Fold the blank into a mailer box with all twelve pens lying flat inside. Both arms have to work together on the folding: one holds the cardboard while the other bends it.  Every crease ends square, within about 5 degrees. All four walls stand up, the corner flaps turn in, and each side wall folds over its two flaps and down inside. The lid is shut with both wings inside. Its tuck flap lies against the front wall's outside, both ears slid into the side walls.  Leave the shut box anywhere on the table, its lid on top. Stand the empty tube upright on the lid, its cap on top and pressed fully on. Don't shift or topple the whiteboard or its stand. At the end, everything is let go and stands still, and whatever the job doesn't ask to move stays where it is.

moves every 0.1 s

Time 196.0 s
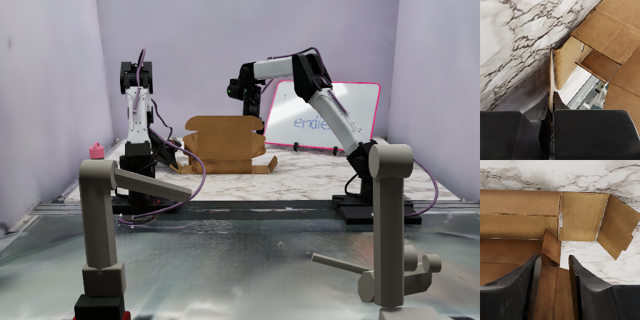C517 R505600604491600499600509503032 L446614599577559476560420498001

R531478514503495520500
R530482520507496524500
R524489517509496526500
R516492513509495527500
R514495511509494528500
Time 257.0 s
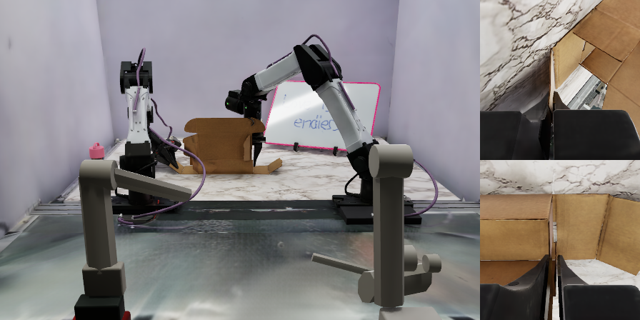C517 R506611598498598518600502500006 L446614599578559477560420497001

R500498501501500501494
R500498501501500501494
R500498501
R500498501
R500498501
hold
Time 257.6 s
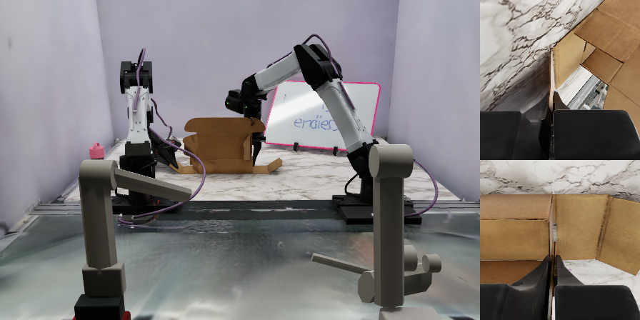C517 R506611598498598518600502501002 L446614599578559477560420497001

R500500501497501501499
R500502502494501500499
R500504502491501500499
R498505501488500500499
R500512500489500500499
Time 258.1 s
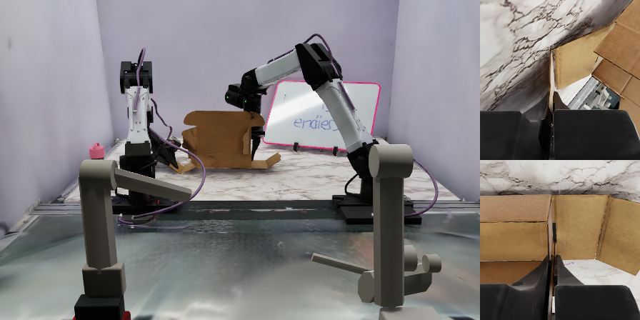C517 R505607600496599517600504501002 L446614600578559478560420497001

R502518497490500498499
R504519495491500498499
R503517495492500498499
R503516494492500498499
R503515494493501498499
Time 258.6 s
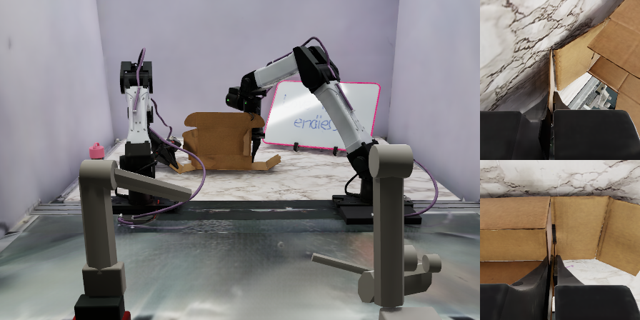C517 R505610601497599512600503501002 L446614600578559478560420497001

R501510494495500499499
R500503495
R500499496
R500499497
R500499497
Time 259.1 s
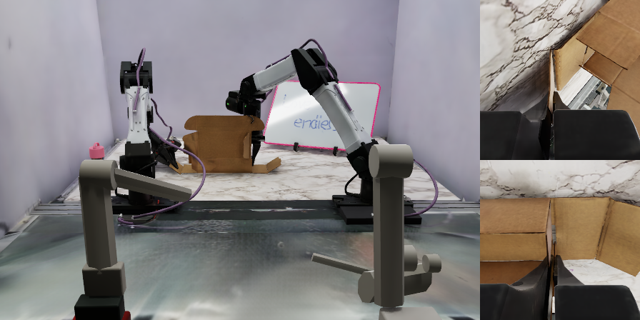C517 R505612600497599510600503500001 L446614600577559478560420497001

R500499497
R500499498
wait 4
R500502500
R500504501
R500506501
R500508501
R500508501500500499514
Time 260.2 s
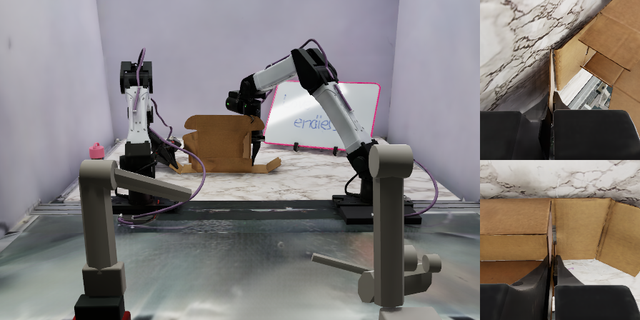C517 R505612600497600509600503500002 L446614599577559477560420497001

R500508501500500499508
R500507501501501499507
R499506503
R499505505
R500505506
R500505506
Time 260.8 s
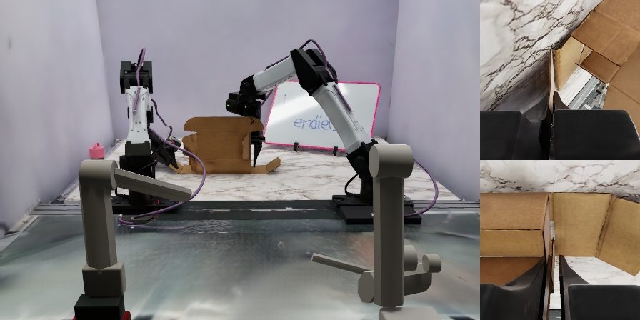C517 R506612599497600507600503501009 L446614599577559477560420497001

R500504505502501500520
R500504503502500499520
R501503501501500499515
R502503500
R503502500
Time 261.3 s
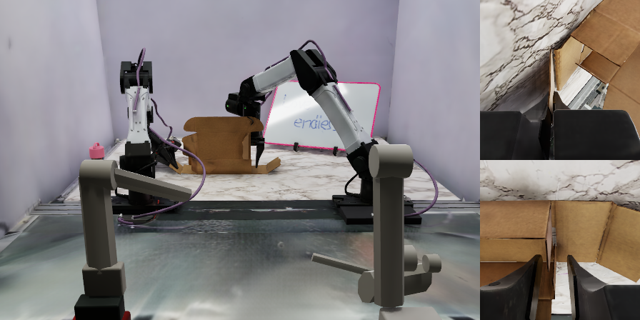C517 R505613600497600509600503500028 L446614599577559477560420497001

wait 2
R500491499
R500483499
R500472500
R500460502
R510451497499499497500
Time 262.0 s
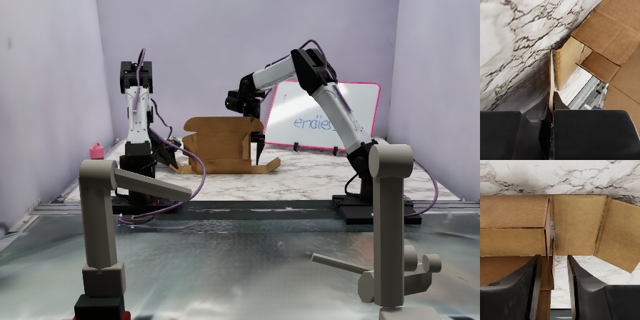C517 R505609600498600508600502500028 L446614599577559477560420497001

R522450490497498492500
R514457498501497497500
R501460512508497506500
R507466521511496511540
R521470527512495514540
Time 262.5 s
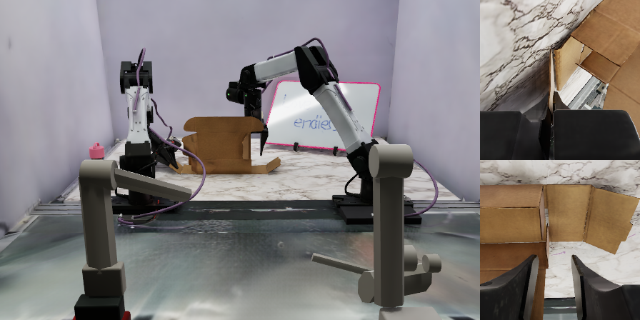C517 R509603601500600509600500502052 L446614599577559477560420497001

R522474521509495512534
R525485520509496509507
R521496518510496507500
R517501511508496505500
R513509510507497505500
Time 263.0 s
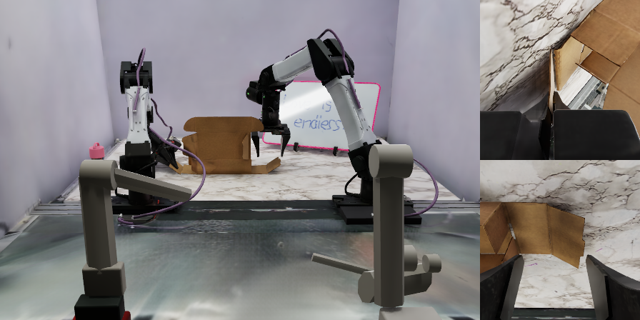C517 R521605604497599514600503502072 L446614599577559477560420497001

R508510514508498506500
R504508513508499506500
R500507509506499505500
R495503509506499505500
R495503507505499504500
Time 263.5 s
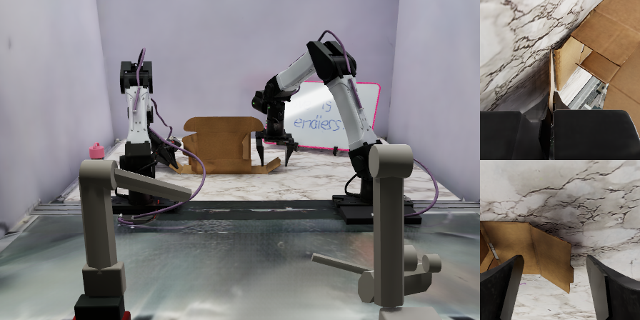C517 R525614605496599516600504501072 L446614599577559477560420497001

R498504503503499503500
R499503501501499502500
R499501501
R498501503
R497503504
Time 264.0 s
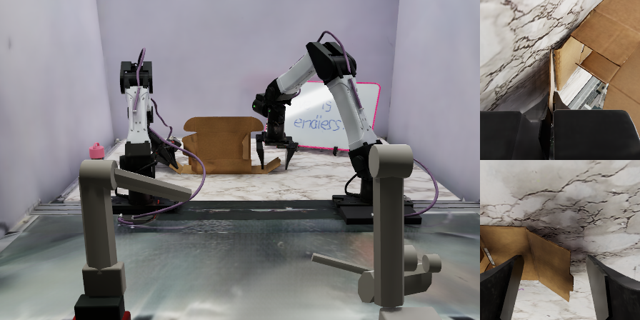C517 R525616605495599516600504501072 L446614599577559477560420497001

R499504501
R501505498499499501500
R502504496
R502503497
R502503497
R502503497
R502503497
R502503497
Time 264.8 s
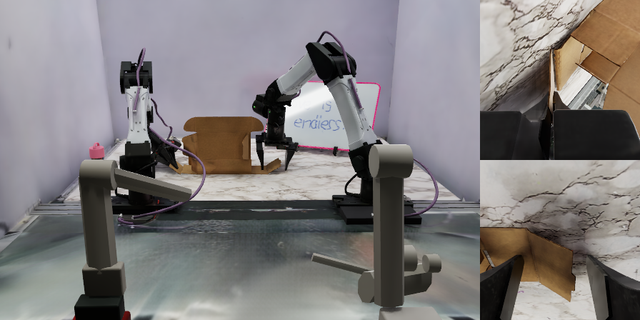C517 R525616605495598517600505501072 L446614599577559477560420497001

R502503497
R502503497
R502503497
R502503497
R502503497
R502503497
R502503497
R502503497
R501503497498499502500
R500503498498499503500
R499503498498499503490
R497503497498499503491
R495503497498498503486
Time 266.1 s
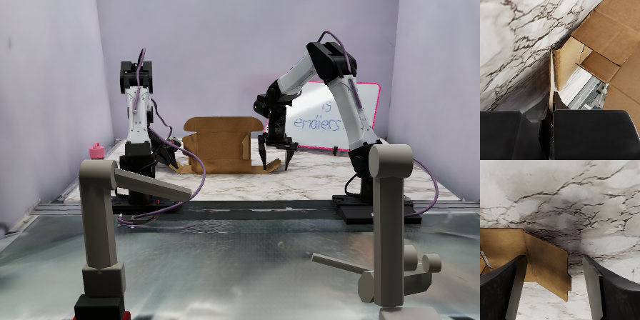C517 R526617605496598517600504500063 L446614599577559477560420497001

R491503498499498503493
R490501498499498502492
R491500498498499500500
R491498499498499497500
R491496499498499494500
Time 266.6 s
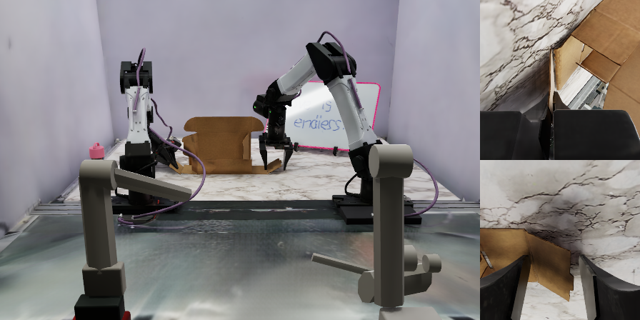C517 R525617605496599516600504501055 L446614599577559477560420497001

R492493498499499496500
R492489498500499500500
R493486498501499510495
R493482498500499518495
R493481498500499526494
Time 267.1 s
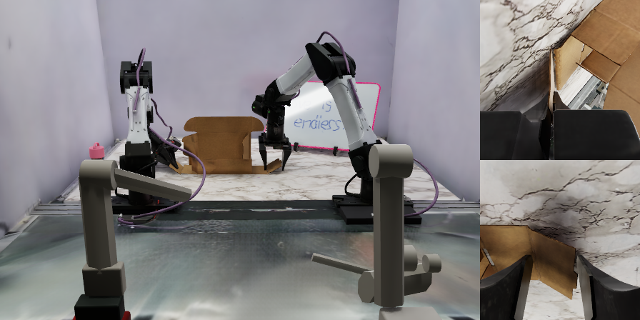C517 R525616604493599514600507501050 L446614599577559477560420497001

R493480500501499531500
R491479505503498534500
R487478506504497535500
R485479506505496535500
R484480506505495535500
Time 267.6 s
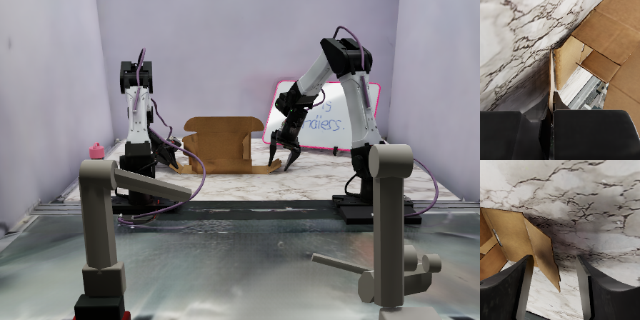C517 R529614603463592515592538495048 L446614599577559477560420497001

R484482506506495535490
R483483506506494535490
R483486505506494534479
R483488505507494533485
R486489504506494527475
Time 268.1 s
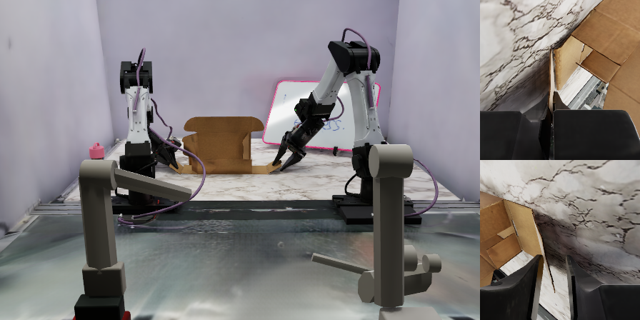C517 R530614603435574517575566496024 L446614599577559477560420497001

R486488506506495522485
R488488506505495516479
R490486506505496512488
R491488506504497508492
R496493504503498504500
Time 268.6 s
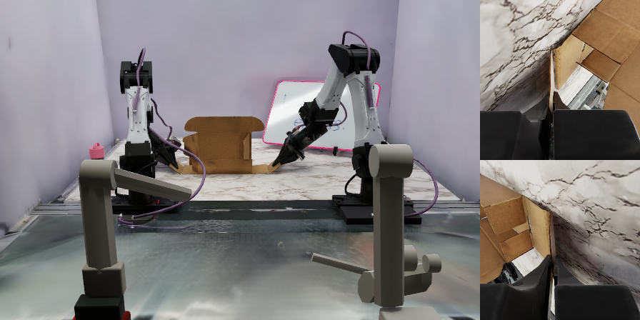C517 R528612603425565516565576499001 L446614600578559478560420497001

R496493504502498504500
R496493504502499504500
R496493504502499504500
R496493504502499504500
R497494504502499503500
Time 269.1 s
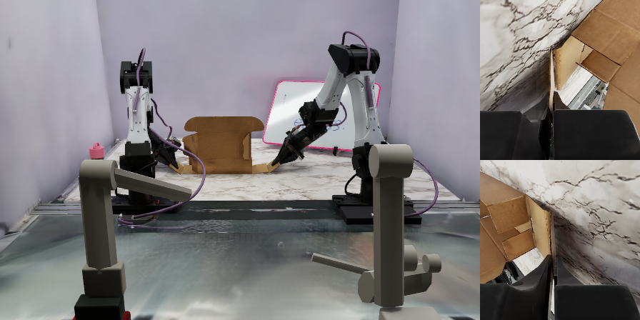C517 R528612604424563516564577501001 L446614600578559478560420497001

R498495503
R499497503
R499497503
R499498503
R499498503
R499498502
R500498502
R500498502
R500498502
R500498502
R500499502
R500499502
R500499502
R500499502
R500499502
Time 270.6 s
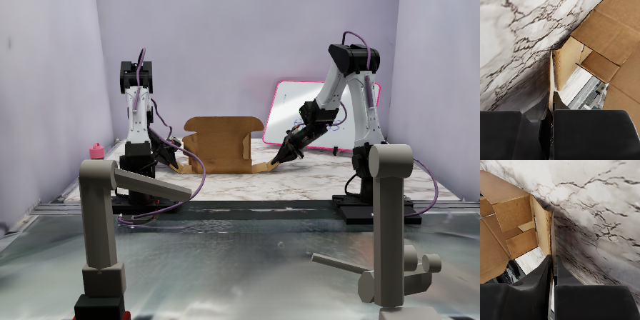C517 R527611604423561516562578502001 L446614600578559478560420497001

hold
hold
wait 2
R504500498497501492500
R507500494494502485500
R505494494494503478500
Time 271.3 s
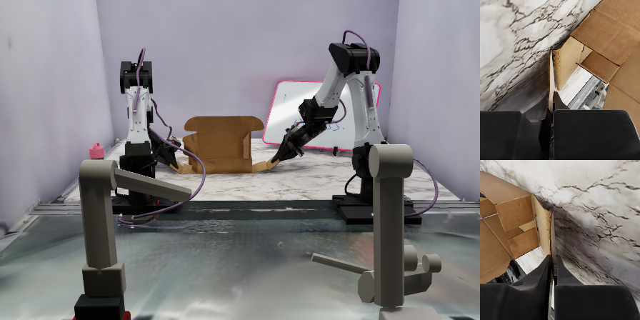C517 R527610605425565515566576501001 L446614600578559478560420498001

R503490493494504473500
R499486491495505471500
R499483491496505471500
R498485490496506471500
R497487490497506471500
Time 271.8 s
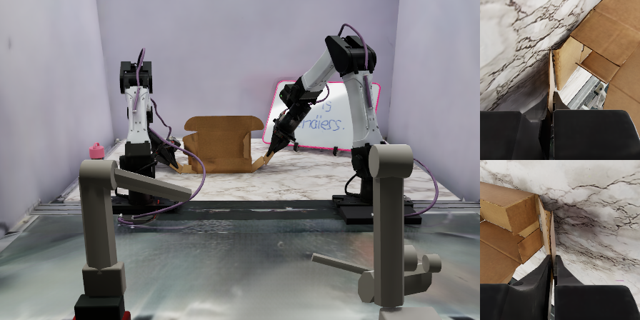C517 R521603606446583515584554502001 L446614600578559478560420498001

R498490490497506471500
R500495490496506469500
R500502491496506469500
R499506492496506469500
R504508490496506467500
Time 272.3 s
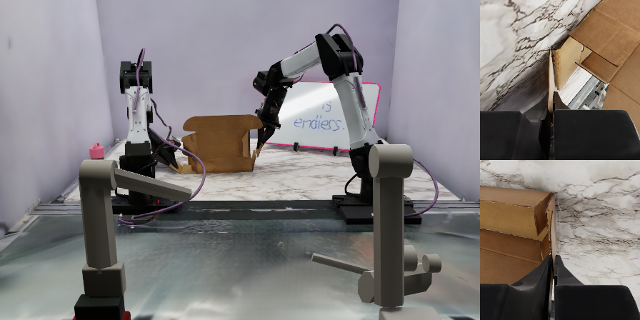C517 R512597605470594516595530503001 L446614600578559478560420498001

R509508489496507465500
R508508491497506471500
R507509492498505478500
R506509494499505485500
R501507495499503490500
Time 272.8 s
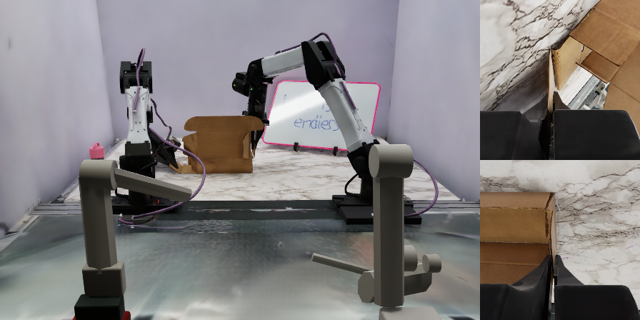C517 R507598605491598516600508503001 L446614600578559478560420497001

R500507497499503492500
R498507498500503494500
R496507499500503495500
R493506500501503497500
R491506501501502497500
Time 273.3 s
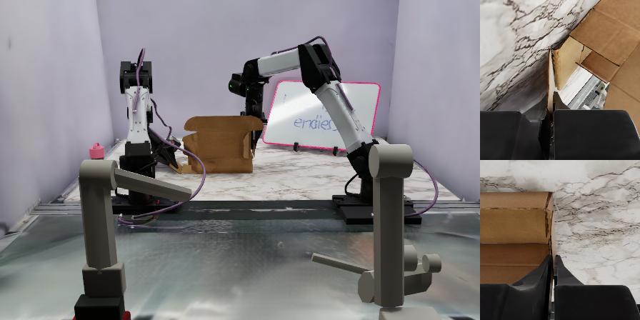C517 R507598605496599515600503504001 L446614600578559478560420497001

R490506501502502498500
R490506501502503499500
R491506501502503500500
R491506501502503501500
R491506501502503501500
